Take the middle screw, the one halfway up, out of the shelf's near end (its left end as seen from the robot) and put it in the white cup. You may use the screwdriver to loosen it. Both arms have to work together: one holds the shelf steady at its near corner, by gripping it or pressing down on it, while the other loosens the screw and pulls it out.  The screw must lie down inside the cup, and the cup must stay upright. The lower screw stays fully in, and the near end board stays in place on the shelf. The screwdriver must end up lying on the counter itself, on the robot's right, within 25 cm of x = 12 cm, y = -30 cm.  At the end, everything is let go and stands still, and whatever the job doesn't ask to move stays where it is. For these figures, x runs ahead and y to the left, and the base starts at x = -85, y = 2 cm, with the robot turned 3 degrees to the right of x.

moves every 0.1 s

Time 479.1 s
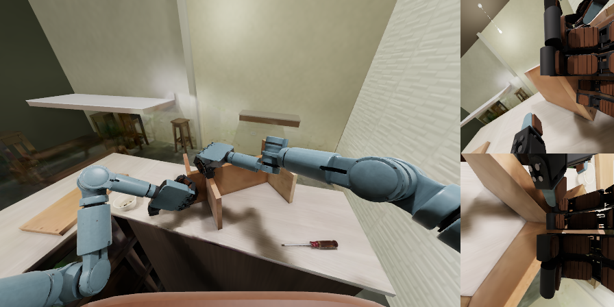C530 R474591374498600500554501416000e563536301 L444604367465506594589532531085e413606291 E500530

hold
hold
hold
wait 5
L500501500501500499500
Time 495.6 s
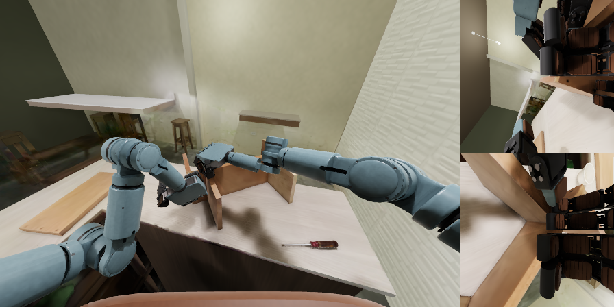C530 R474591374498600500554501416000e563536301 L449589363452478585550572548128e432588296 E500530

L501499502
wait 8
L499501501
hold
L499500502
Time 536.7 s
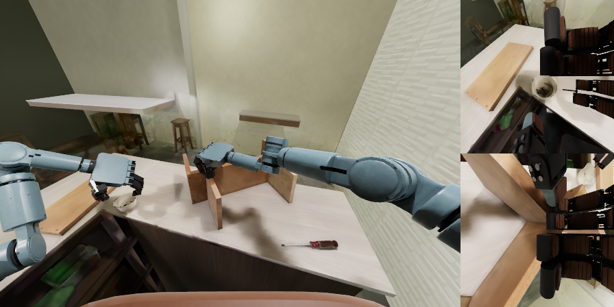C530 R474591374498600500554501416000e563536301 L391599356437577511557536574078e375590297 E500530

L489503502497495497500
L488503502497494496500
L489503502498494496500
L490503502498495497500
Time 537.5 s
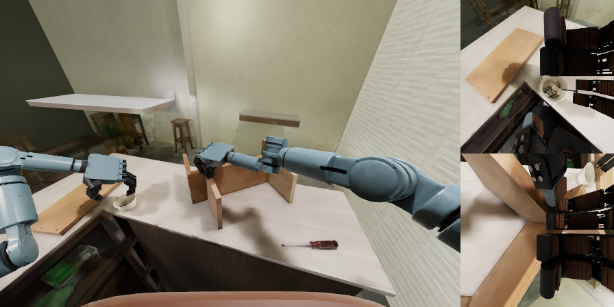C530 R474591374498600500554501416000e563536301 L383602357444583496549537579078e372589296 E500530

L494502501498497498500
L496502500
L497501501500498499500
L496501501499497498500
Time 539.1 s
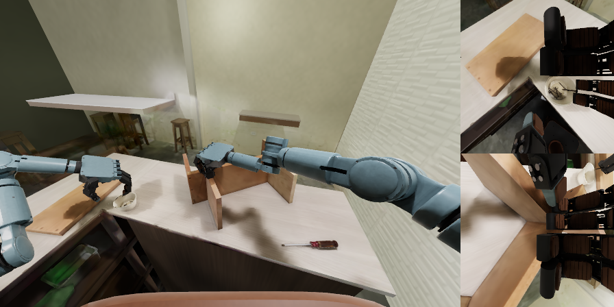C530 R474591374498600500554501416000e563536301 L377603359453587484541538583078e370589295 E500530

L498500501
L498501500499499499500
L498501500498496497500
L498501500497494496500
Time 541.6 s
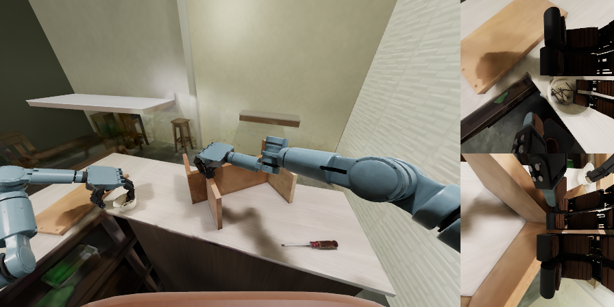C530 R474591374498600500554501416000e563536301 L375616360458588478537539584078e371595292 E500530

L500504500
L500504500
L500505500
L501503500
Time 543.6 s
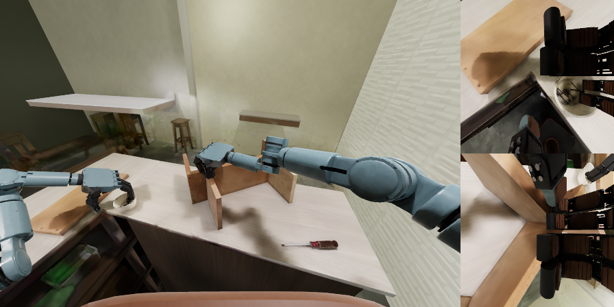C530 R474591374498600500554501416000e563536301 L373617358458588478537539584097e370596291 E500530

L498499499
L498500499
hold
hold
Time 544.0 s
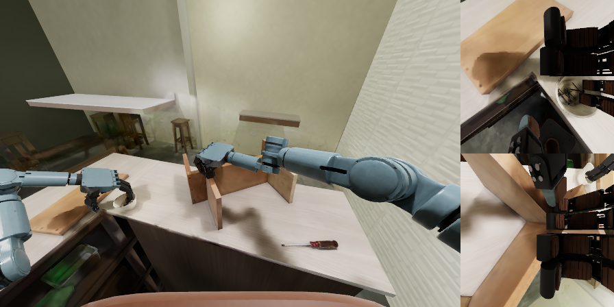C530 R474591374498600500554501416000e563536301 L372616358458588478537539584097e369595291 E500530

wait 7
L498499498
L495498496
L495499496
L495500497500500500512
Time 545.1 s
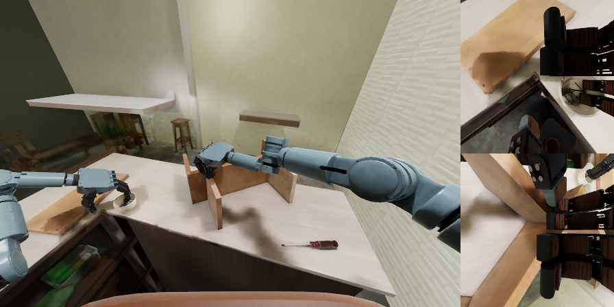C530 R474591374498600500554501416000e563536301 L370616357458588478537539584100e368595290 E500530

L496500497500500500512
L496499497500500500505
L497500498
L497500498500500500511
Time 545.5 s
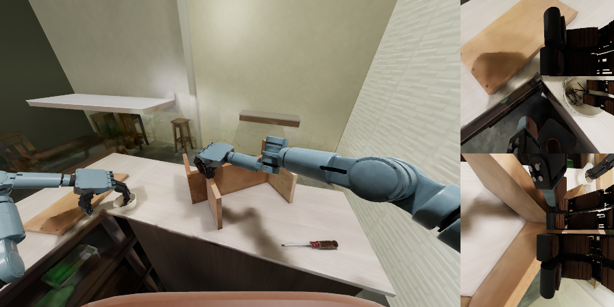C530 R474591374498600500554501416000e563536301 L369616355458588478537539584110e367595290 E500530

L497500498500500500511
L497500498500500500505
L497500498
L498500498
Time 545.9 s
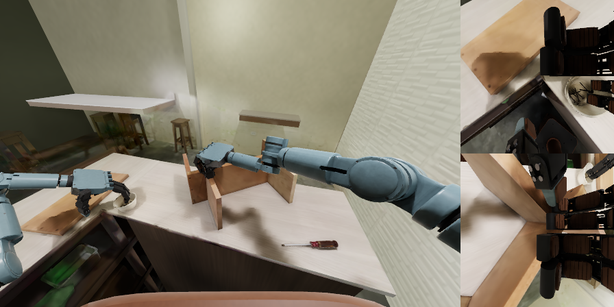C530 R474591374498600500554501416000e563536301 L367616355458588478537539584117e366595289 E500530

L498500498
L498500499
L498500499500500500513
L498500499500500500513
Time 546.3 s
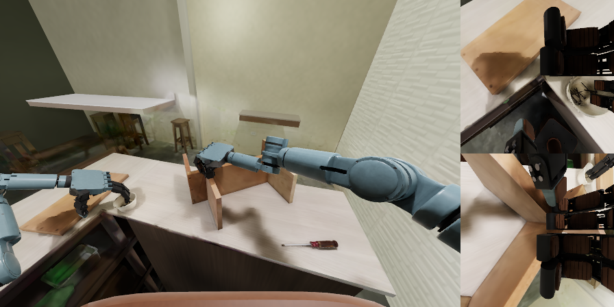C530 R474591374498600500554501416000e563536301 L367616354458588478537539584126e366595289 E500530

L498501499500500500506
L498501499
L498500498
L498500498
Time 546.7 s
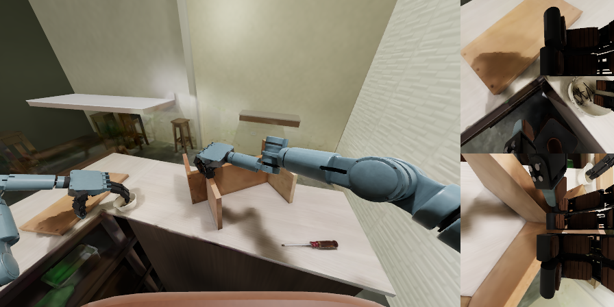C530 R474591374498600500554501416000e563536301 L366616353458588478537539584128e365595288 E500530

hold
L498500499
hold
hold
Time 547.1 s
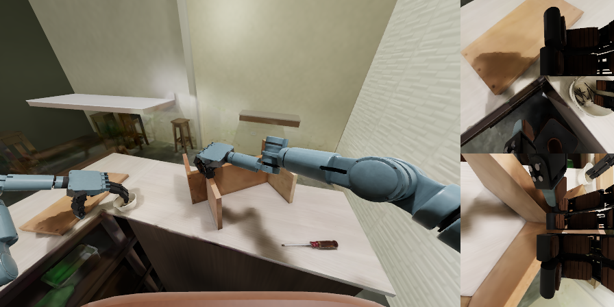C530 R474591374498600500554501416000e563536301 L365616353458588478537539584128e365595288 E500530

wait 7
R501494500 L500493500
R501487500 L500485500
R500476500 L500475500
R500467500 L499468498
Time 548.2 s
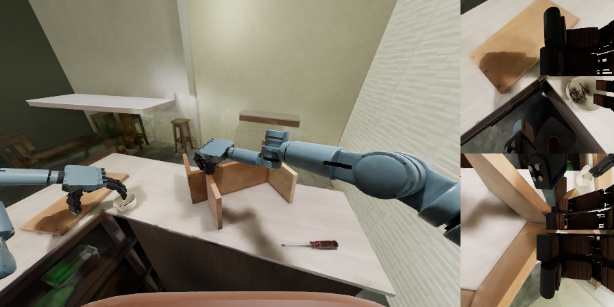C530 R475585374499600499554500416000e563531299 L365608352459588478538539584128e363590290 E500530

R501462497501500500520 L496463496501500501505
R503459494501500500520 L494460494501500501505
R506462485501500500540 L491460488501500500508
R509464477501500500536 L488459483501500500507
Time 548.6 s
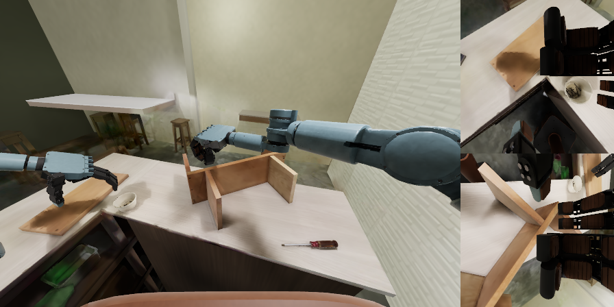C530 R477569368500600500554500416040e564519293 L362591348458588478537539584136e360581293 E500530

R507476479500500500540 L491473486500500501509
R505488487500500500538 L494487490500500501508
R503493488499500501521 L495492491
R503493488500500501506 L495492491
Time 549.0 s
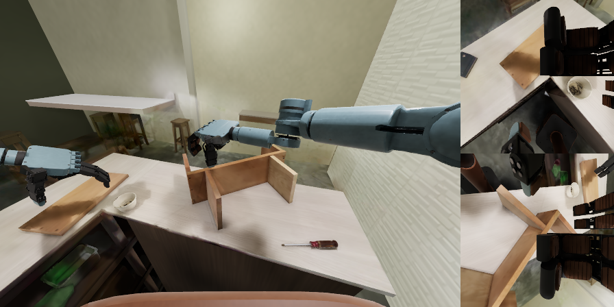C530 R479564362500600500553501415083e568510288 L360585343457588478537540584143e357576292 E500530

R503493488 L496492491e490497492
R503492488 L496492492e489497491
R503493489 L494493492
R503495489500500500533 L496494491
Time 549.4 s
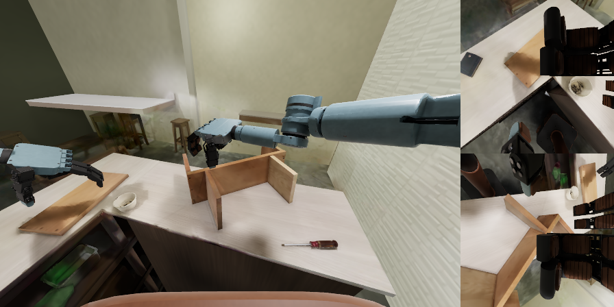C530 R481561357500600500553501415093e570506285 L358581339457588478537539584143e353574290 E500530

R503496489500500500533 L496495491
R503496489500500500513 L496496492
R502496491 L497497493
R502497492 L497497494e491500490
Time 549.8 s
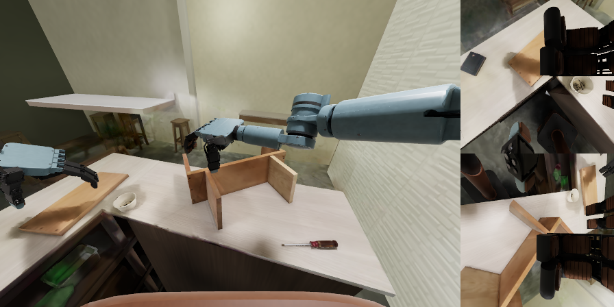C530 R482560353500600501553501415115e571502282 L357579336458588478538539584143e352574288 E500530

R502498492 L497497494e489500488
R502498493 L495498494
R501498494e505496498 L497499495
R501498494 L498499496
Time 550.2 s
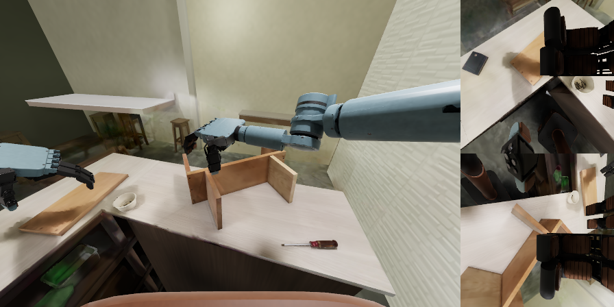C530 R483559350500600501554501416115e573500280 L355578334457588478537539584143e349573285 E500530

R501498494 L499498497
R501498496 L499498497e493500492
R501499497500500500527 L499499497e492501490
R501499496500500500527 L498501496
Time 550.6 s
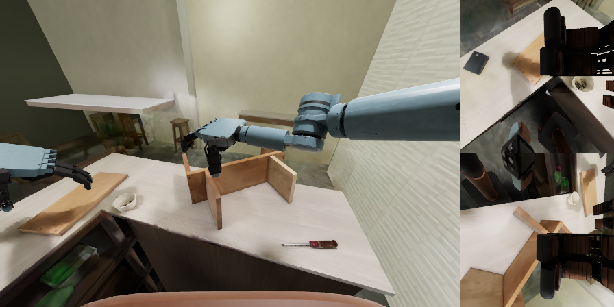C530 R483558348500600501554501416136e573499279 L355577332458588478537539584143e347573283 E500530

R500499496500500500511 L498500497
R500499497 L499500498
R501499497 L499499498
R501499497 L499499498e495500493
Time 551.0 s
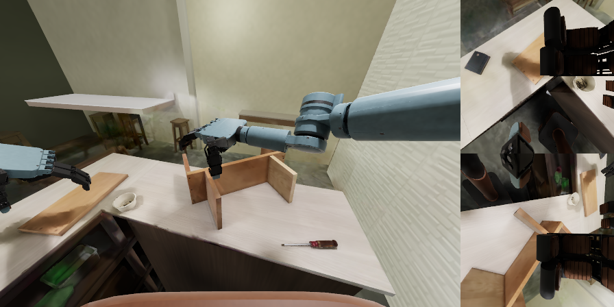C530 R483558347500600501553501415141e573498278 L354577331458588478537539584144e346573282 E500530

R500500498 L499500498e494501492
R500500498 L499501498
R501499497 L499500498
R501499497 L499500498
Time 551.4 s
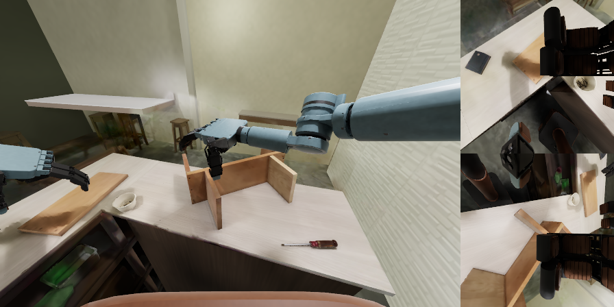C530 R484558346500600501554501416141e573498277 L354577330458588478537539584144e344572280 E500530

R500499498 L500500499
R500499498 L499499498
R500500498 L499499498e495500492
R500500498 L500500499e495500492
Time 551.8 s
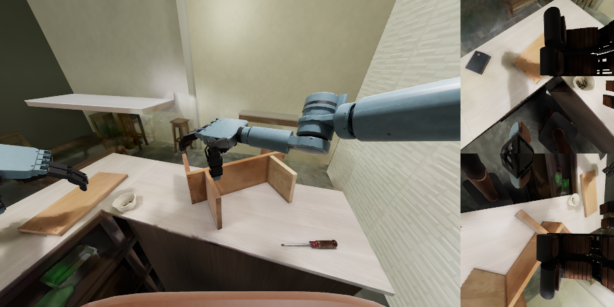C530 R484558345500600501553501415141e574497276 L354576329458588479538539584144e343572279 E500530

R501499497 L499501498
R501499497 L499500498
hold
hold
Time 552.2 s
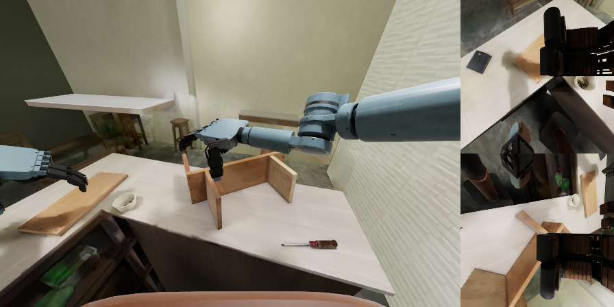C530 R484558344500600501554501416141e574497275 L354577329458588478537539584144e343572278 E500530

hold
hold
hold
hold
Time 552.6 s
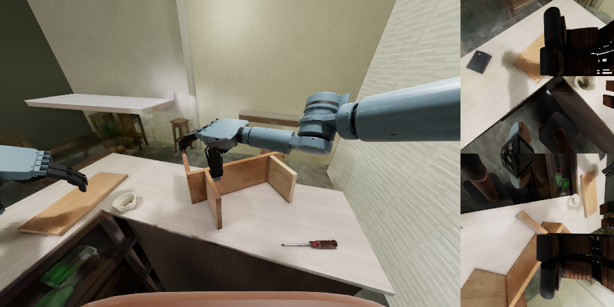C530 R484558344500600501554501416141e574497275 L354577329458588478537539584144e343572278 E500530

hold
hold
hold
hold
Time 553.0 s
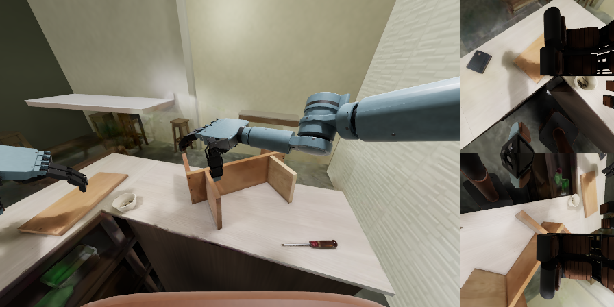C530 R484558344500600501554501416141e574497275 L354577329458588478537539584144e343572278 E500530

hold
hold
hold
hold
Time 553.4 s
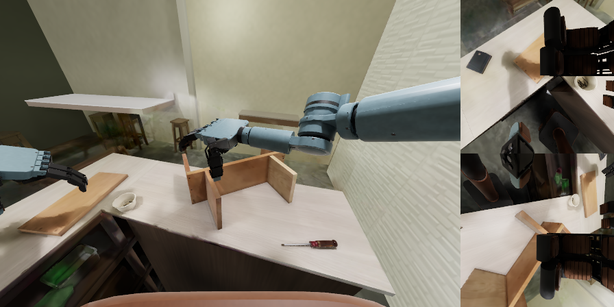C530 R484558344500600501554501416141e574497275 L354577329458588478537539584144e343572278 E500530

done
